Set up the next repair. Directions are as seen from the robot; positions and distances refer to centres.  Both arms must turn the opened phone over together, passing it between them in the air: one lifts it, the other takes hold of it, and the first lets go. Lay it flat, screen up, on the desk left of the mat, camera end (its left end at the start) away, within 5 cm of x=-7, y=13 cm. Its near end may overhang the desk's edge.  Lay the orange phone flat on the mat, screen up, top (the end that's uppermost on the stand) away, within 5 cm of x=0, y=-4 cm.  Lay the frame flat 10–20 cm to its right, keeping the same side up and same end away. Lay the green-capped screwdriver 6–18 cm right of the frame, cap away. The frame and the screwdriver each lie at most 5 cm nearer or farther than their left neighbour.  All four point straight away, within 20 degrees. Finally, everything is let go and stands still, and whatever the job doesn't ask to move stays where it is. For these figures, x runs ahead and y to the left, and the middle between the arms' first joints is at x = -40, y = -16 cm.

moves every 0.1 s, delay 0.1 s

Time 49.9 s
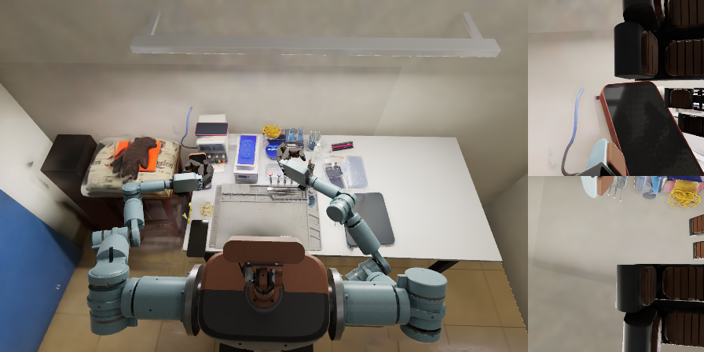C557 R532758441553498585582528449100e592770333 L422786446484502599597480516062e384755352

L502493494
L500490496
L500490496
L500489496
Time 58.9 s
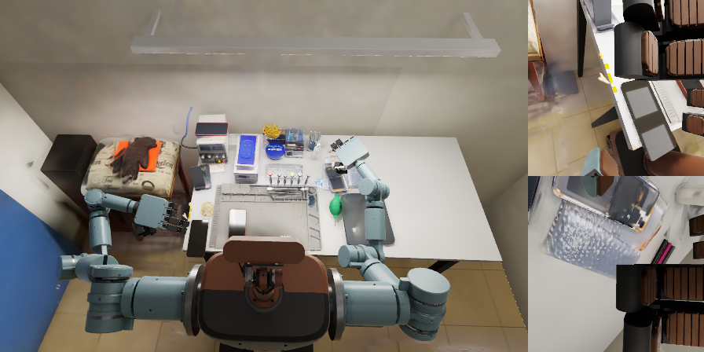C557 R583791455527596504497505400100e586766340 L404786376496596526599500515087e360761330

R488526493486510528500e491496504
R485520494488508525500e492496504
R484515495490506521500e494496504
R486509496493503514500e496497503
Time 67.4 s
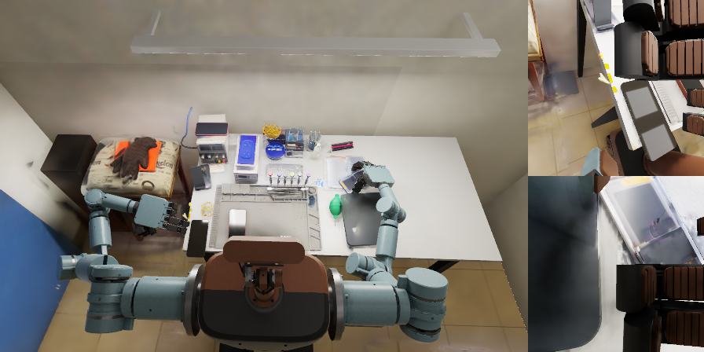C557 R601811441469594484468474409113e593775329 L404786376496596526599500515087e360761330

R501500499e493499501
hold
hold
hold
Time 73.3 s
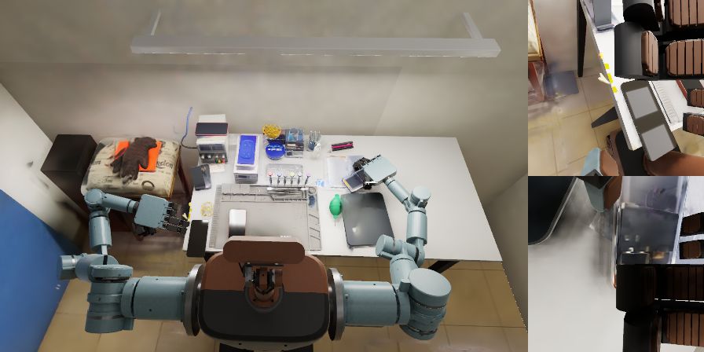C557 R609810447508600500504500400074e618762340 L404786376496596526599500515088e360761330

R500488500
R500493500
hold
hold
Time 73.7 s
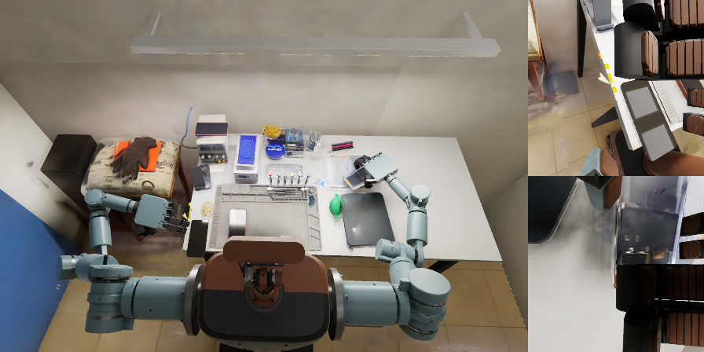C557 R609807447509600500505500400074e618763338 L404786376496596526599500515088e360761330

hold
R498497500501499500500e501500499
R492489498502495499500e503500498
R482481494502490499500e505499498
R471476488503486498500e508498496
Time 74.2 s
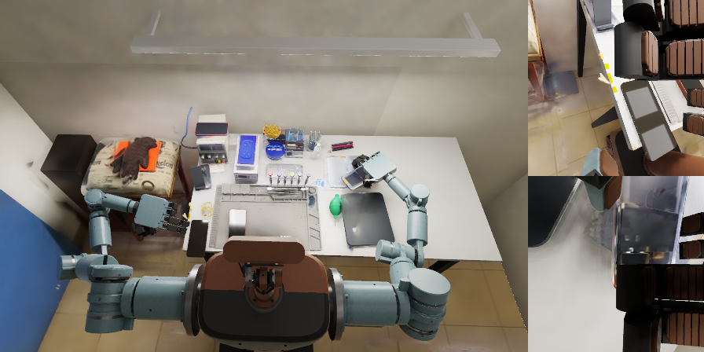C557 R607805447509600502508501400074e618763338 L404786376496596526599500515088e360761330

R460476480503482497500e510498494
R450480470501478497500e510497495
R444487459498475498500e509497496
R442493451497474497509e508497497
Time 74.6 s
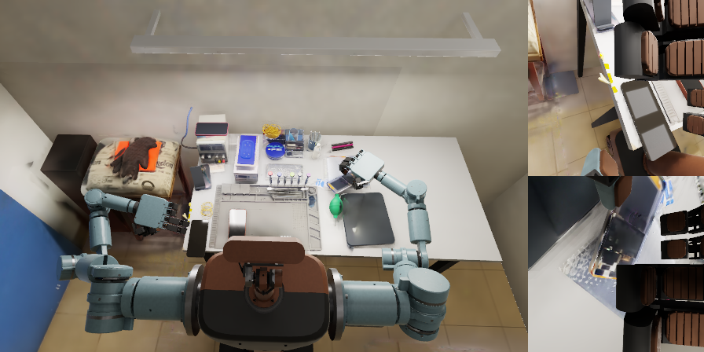C557 R589794439510599508535504406047e622761336 L404786376496596526599500515088e360761330

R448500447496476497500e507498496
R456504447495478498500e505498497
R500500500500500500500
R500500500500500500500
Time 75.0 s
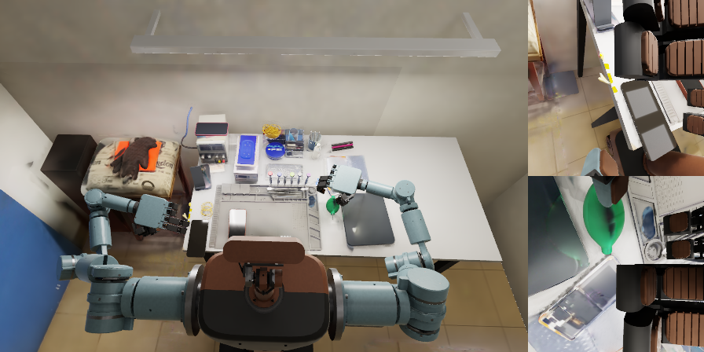C557 R567793418511599506565497424057e625760335 L404786376496596526599500515088e360761330

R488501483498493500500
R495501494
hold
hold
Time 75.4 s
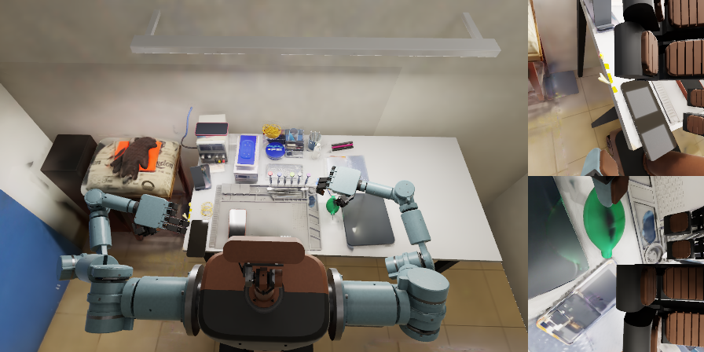C557 R565793415511599505568496427057e625761334 L404786376496596526599500515088e360761330

hold
R505502503498505501500e500503497
R519505510492515505500e501509489
R535509516488525509500e502515482
R546510518488530512500e502518477
R546509515490527512500e501516478
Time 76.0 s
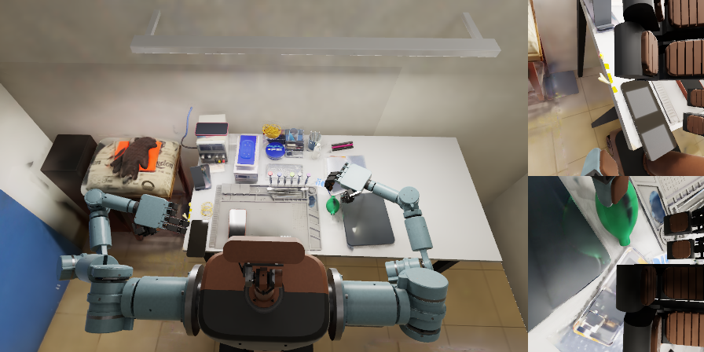C557 R576796420499600490545491411057e626765329 L404786376496596526599500515088e360761330

R532506508493518508500e501510486
R513503503498507503500e500503494
R502501501
hold
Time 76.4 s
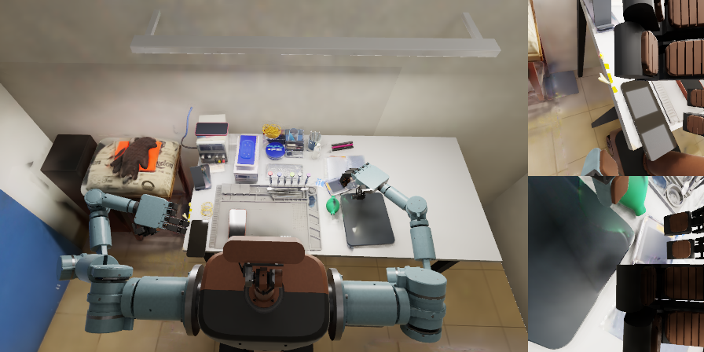C557 R588798424487598484525488404057e626768323 L404786376496596526599500515088e360761330

hold
hold
R502505498497502500500e499502498
R507515493491506502500e495506494
R510521490487509503500e493509491
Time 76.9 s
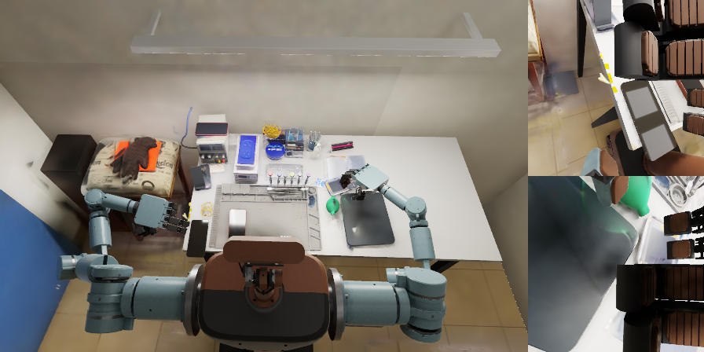C557 R588800422485597480523483404057e626769323 L404786376496596526599500515088e360761330

R508517492490507502500e494507493
R503507497497503501500e497503497
hold
hold
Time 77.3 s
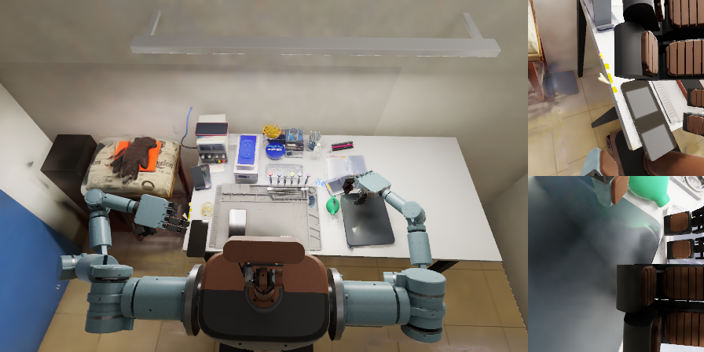C557 R591805420481594471515473405057e624772320 L404786376496596526599500515088e360761330

hold
hold
R500502500500500500511
R500504500500500500511
R500508500500500500533
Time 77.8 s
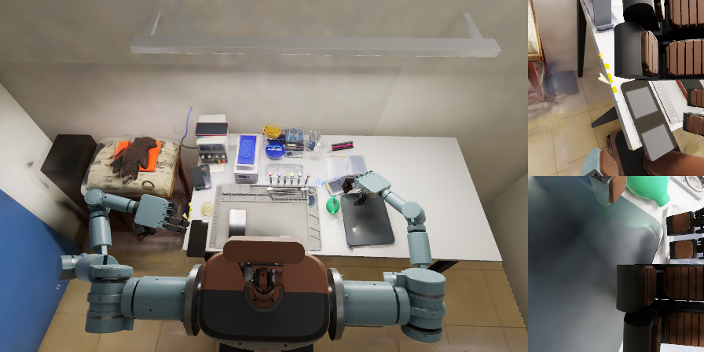C557 R591806420481594471515474405064e623772320 L404786376496596526599500515088e360761330

R500512500500500500530
R500510500499500500527
R499507500499500500517
R500505500500500500508
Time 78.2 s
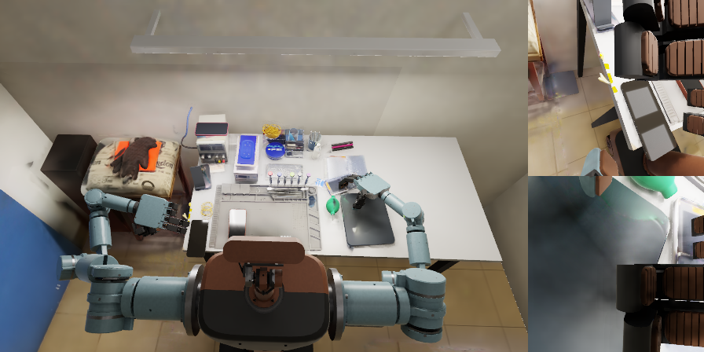C557 R591809420480594471515474405106e622772321 L404786376496596526599500515088e360761330

R500504500
R500503500
hold
R501502503
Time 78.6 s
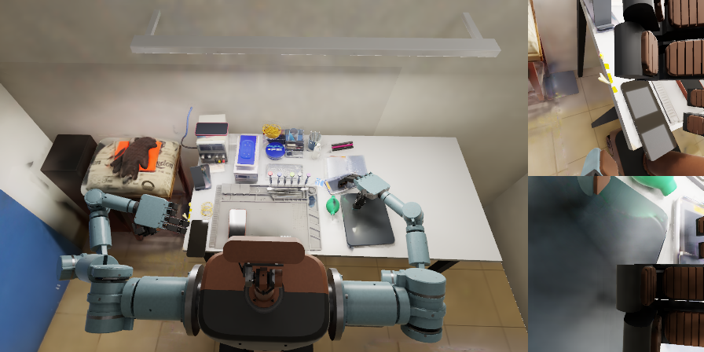C557 R591810421479594472514474404109e622772321 L404786376496596526599500515088e360761330

R502502507
R503501509
R503501509
R501501505
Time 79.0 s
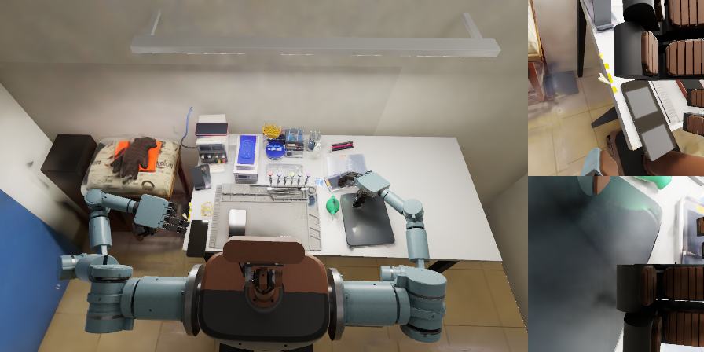C557 R592810424479594472514474404112e622771324 L404786376496596526599500515088e360761330

R501501504
R502500507
R502500505
R501496502
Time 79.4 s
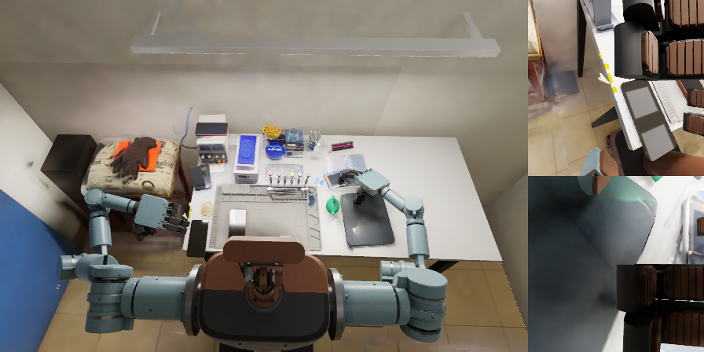C557 R593810426480594471514474405113e621769327 L404786376496596526599500515088e360761330

R500492501
R500490500
R501490500
R501490500
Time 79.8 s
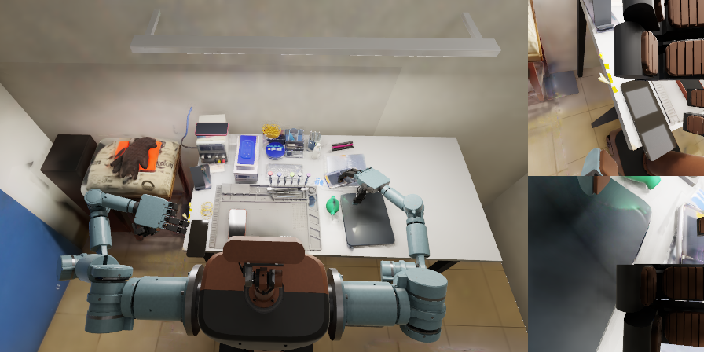C557 R592807426480593471515473405112e622769327 L404786376496596526599500515088e360761330

R500490500
R500494500
hold
hold
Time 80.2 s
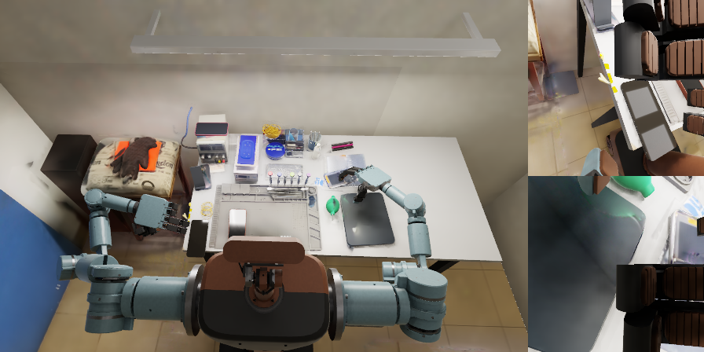C557 R592804426480594471515474405112e623768327 L404786376496596526599500515088e360761330

hold
R500502506502502498500e496501502
R499506522506505493500e485503506
R497508538510509488500e472504511
R495504544513511485500e464505512
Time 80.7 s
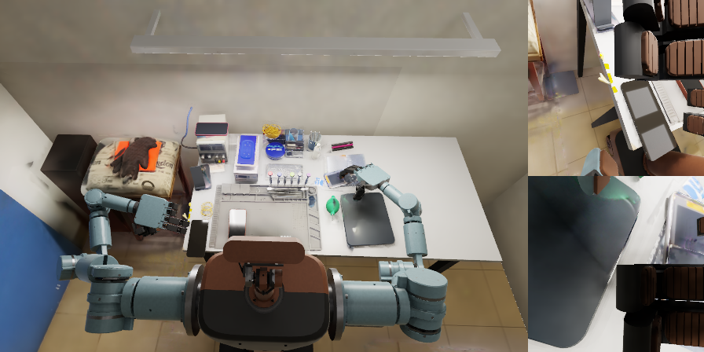C557 R593807433487597478507478403112e618769328 L404786376496596526599500515088e360761330

R490497542514510484500e462504510
R490493533513508486500e467502508
R492493519508505492500e479501504
R495497506502502498500e492500501
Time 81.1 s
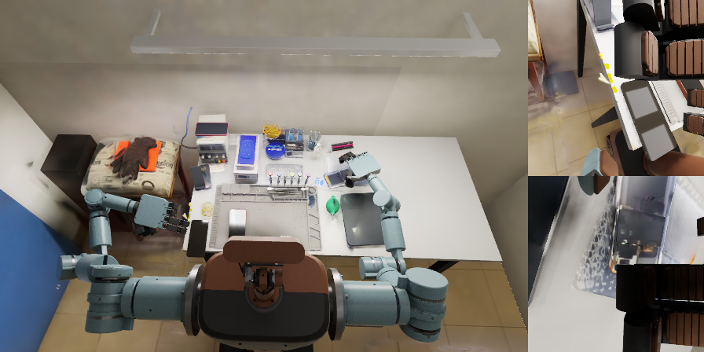C557 R591806449508600497491498400112e605771333 L404786376496596526599500515088e360761330

R498499501
hold
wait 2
R499506499500500500495
R499511499500500500495
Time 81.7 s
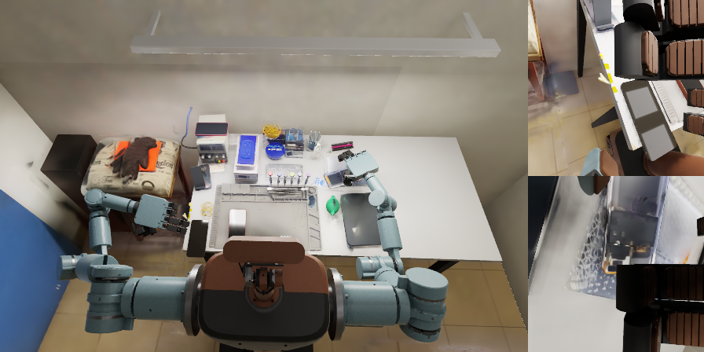C557 R590805450509600498490499401112e603771333 L404786376496596526599500515088e360761330

R500513499500500501495
R500513499
R499512498500500501495
R499512498
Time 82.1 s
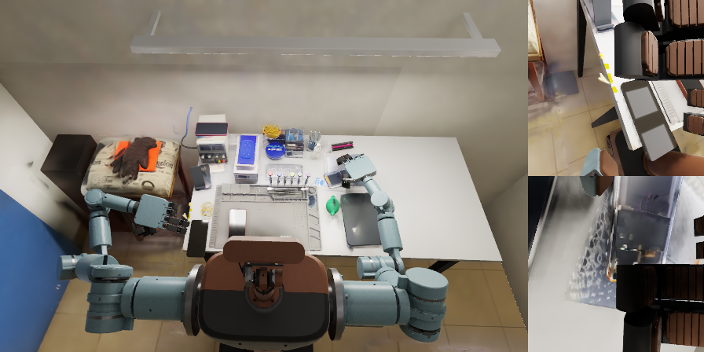C557 R590811450509600499490500400103e604771333 L404786376496596526599500515088e360761330

R499510499
R499507500
R500505500
R500504499
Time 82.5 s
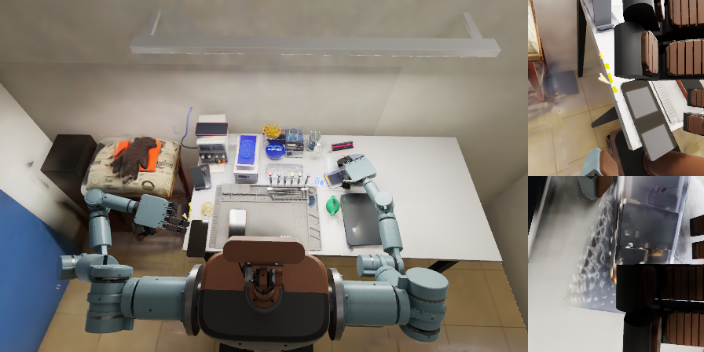C557 R590813450508600500489501401100e603771333 L404786376496596526599500515088e360761330

R500503499
R501502500
R501502500500501499461
R501502500500501499461
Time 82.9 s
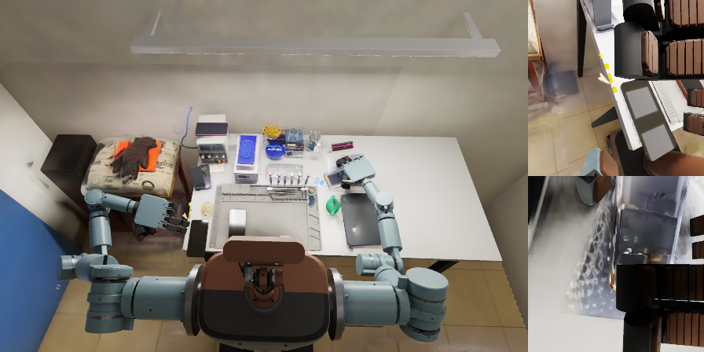C557 R589814450506600499489500401089e603770334 L404786376496596526599500515088e360761330

R501501499500500499491
R502501500500500499490
R501501500500500499490
R501495500
R501490499
